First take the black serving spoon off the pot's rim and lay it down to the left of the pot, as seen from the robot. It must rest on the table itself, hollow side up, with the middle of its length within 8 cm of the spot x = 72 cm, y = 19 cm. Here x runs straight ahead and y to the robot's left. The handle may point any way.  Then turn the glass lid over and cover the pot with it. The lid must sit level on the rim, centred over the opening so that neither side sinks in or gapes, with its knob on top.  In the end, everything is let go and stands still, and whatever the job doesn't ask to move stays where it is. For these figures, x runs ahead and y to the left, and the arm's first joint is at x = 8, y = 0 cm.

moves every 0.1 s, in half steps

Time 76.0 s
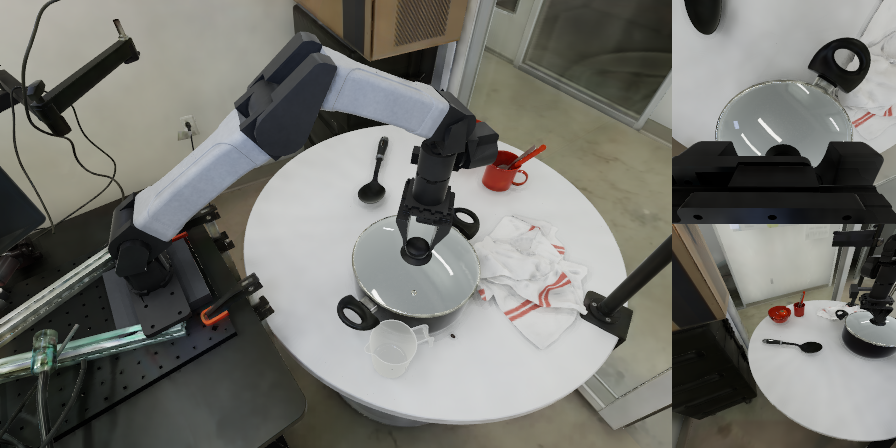C548 R537635361498600499595501470041

R508508501
R507510509
R497508512
R491508513
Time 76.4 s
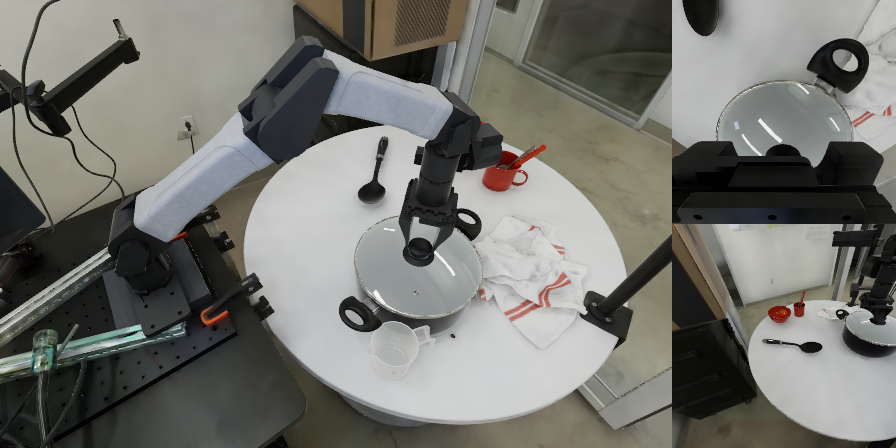C548 R538635360498600500595502469041

R485510508
R481510504
R488510503
R494510503
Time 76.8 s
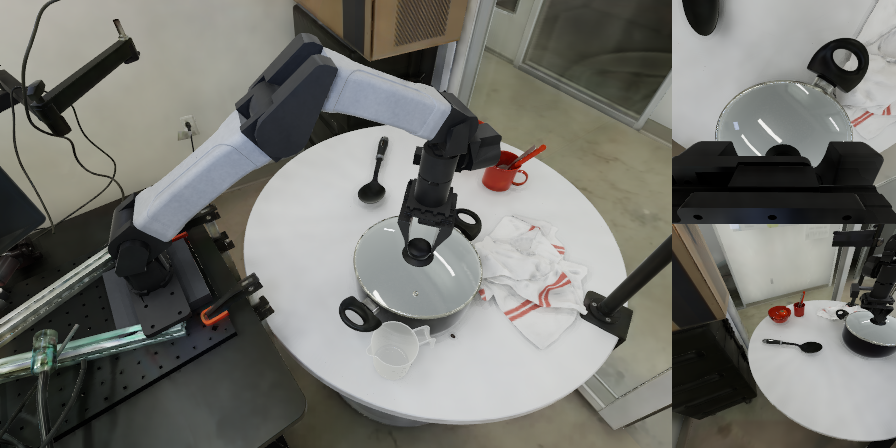C548 R538635360499600500595501469041

R494510503
R494508503
R494508503
R494508503
R494508503
R494508503
R493508505
R493508505
R495508506
R495508506
R495508506
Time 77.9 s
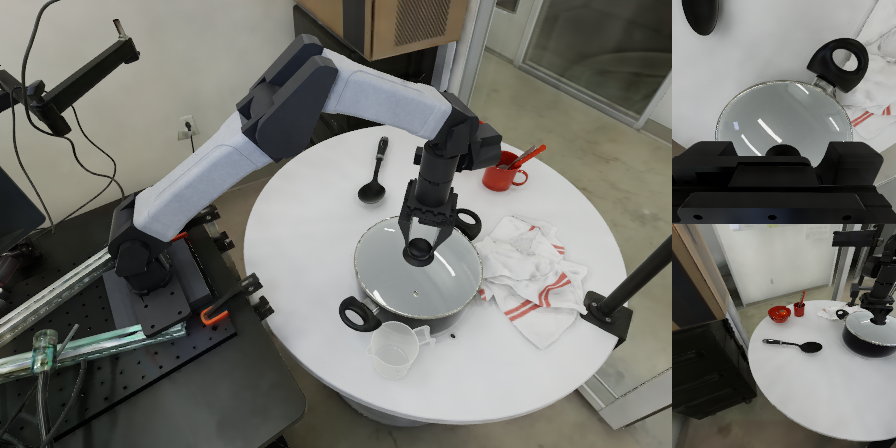C548 R538635360499600500595501469041

R496508504
R496508502
R496508500
R496508500
R496508500
R496508500
R496508500
R496508500
R496508500
R494508499
R492506501
R490506503
R487508505
R485508504
R485508504
R485508504
R485508504
R485508504
R485508504
R485508504
R485508504
R485508504
R485508504
R485508504
R485508504
R485508504
R485508504
R485508504
R485508504
R492506501
R496504498
R496504498500500502527
R498504498500500502527
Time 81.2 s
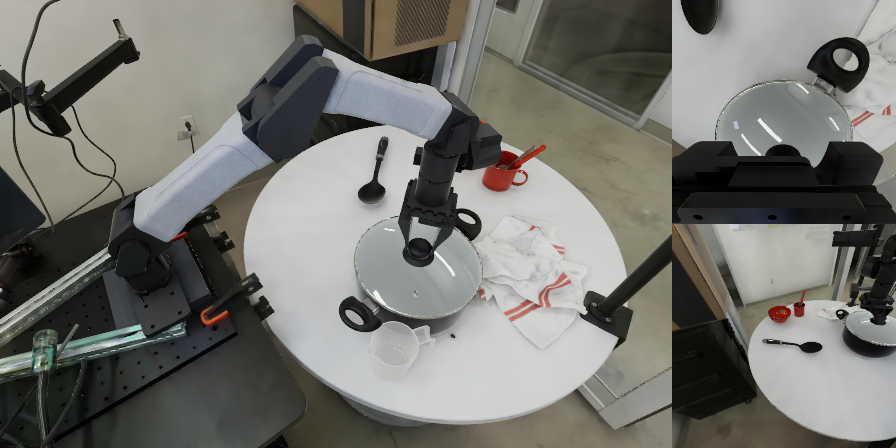C548 R538636360498600499595501470051

R498504500502500502526
R502492502502500498507
R500500500500500500500
R500500500
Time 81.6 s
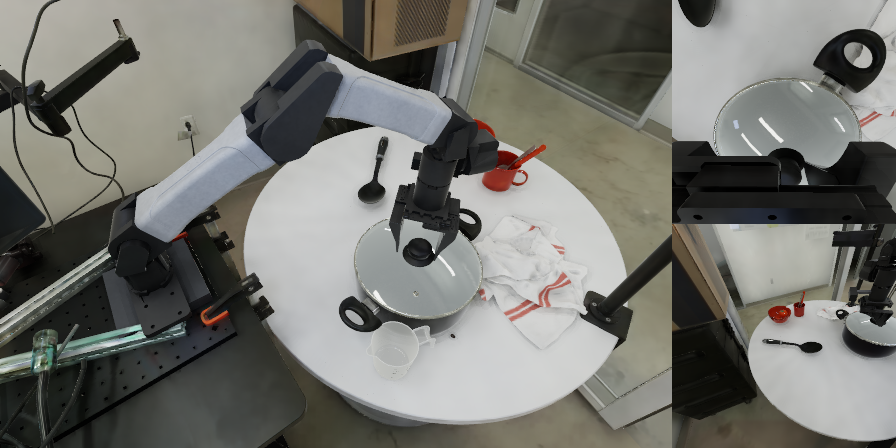C548 R537637360496600497595503470068

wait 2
R500480502
R500462502
R500442502
R500424502
R498402502503500494505
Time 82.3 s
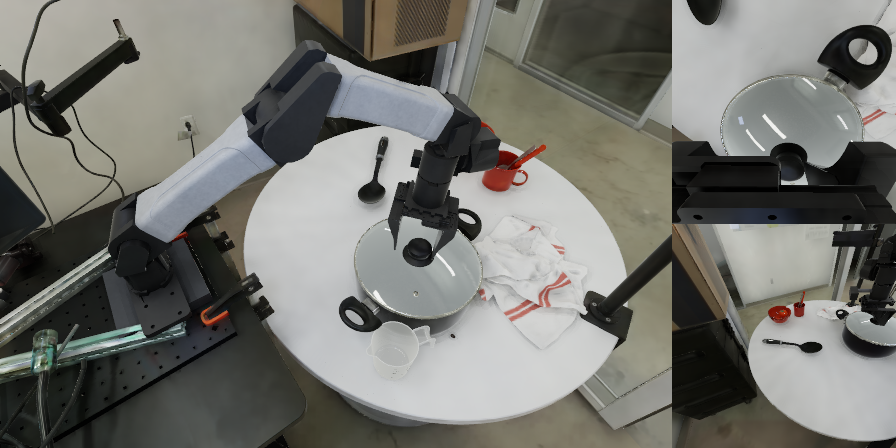C548 R535635360493600496595506470068

R494386501503500492505
R482366498503500490506
R480336496505502486500
R484344496506502485500
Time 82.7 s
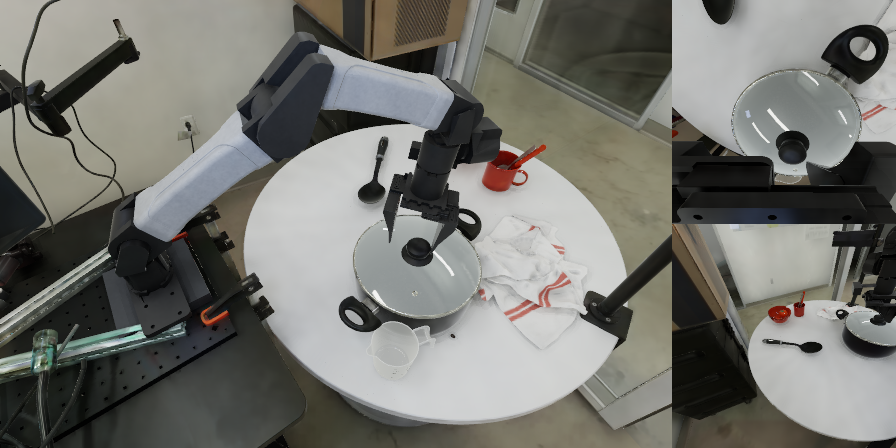C548 R533627359490599495595508471074

R488370499505502486500
R496412502505502488500
R498440502505502490500
R504444504505502488500
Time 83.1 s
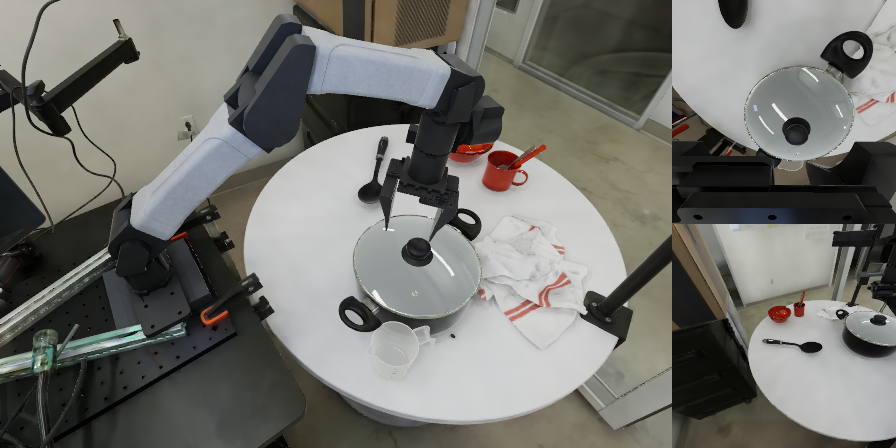C548 R531620358490599495595508471074

R507444507505502486500
R508446505505502486500
R510448505505502486500
R508458503503502488500
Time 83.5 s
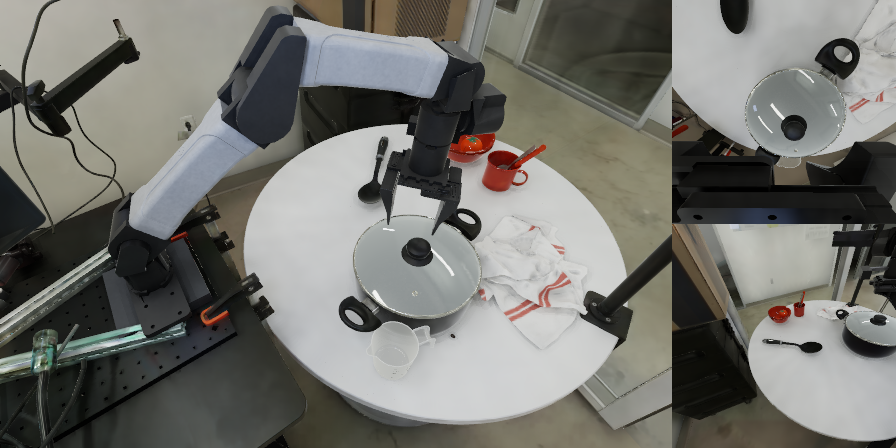C548 R532615358495600496596504471074

R504476502503502494500
hold
R498508500
R498510502
R500510502
R498510502
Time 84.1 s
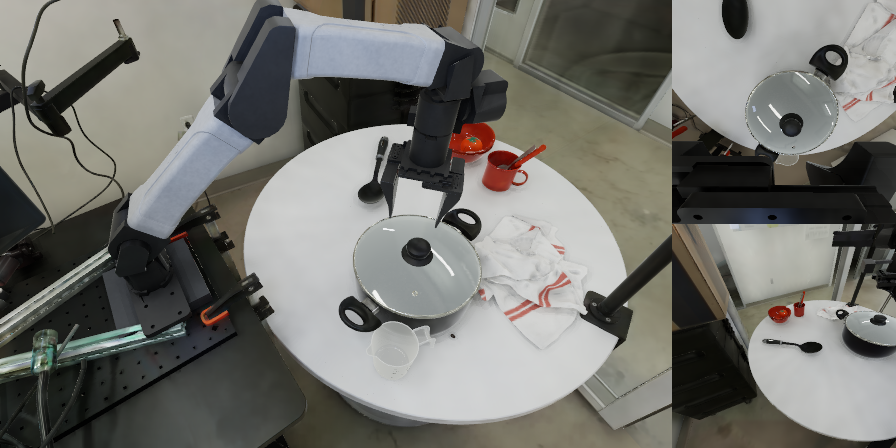C548 R532612358497600497595502470074

R500508500
R500508500
R500508502
R500508502
R500508502
R500508500
R500508500
R500508500
R500508500
R500506502
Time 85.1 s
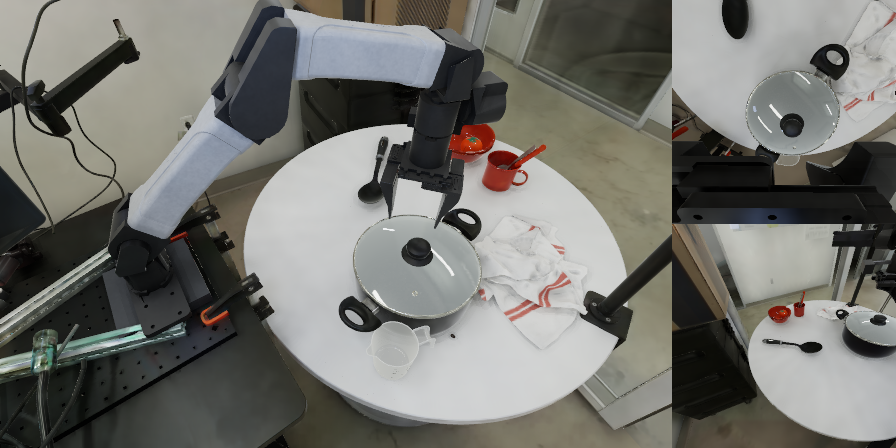C548 R532613358496600497595503470074

hold
hold
hold
hold
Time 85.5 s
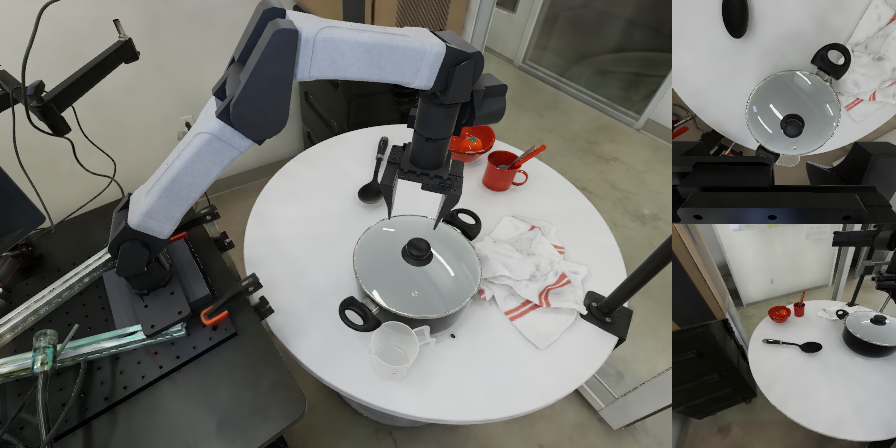C548 R532613358496600497595503470074

hold
hold
hold
hold
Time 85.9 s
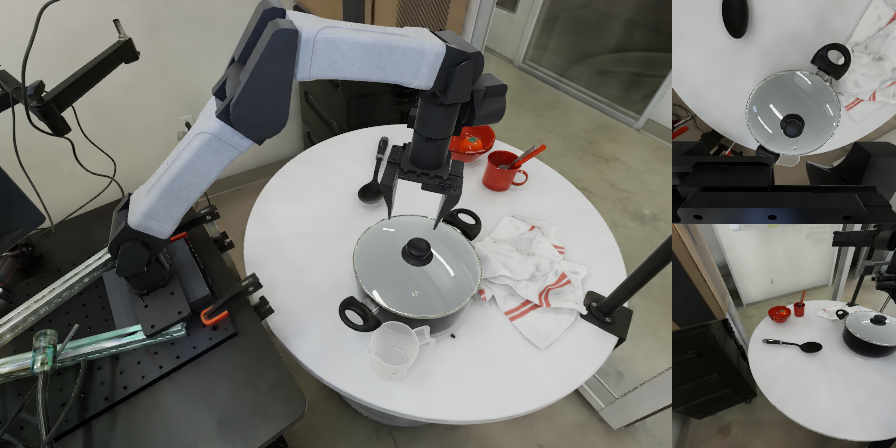C548 R532613358496600497595503470074

done
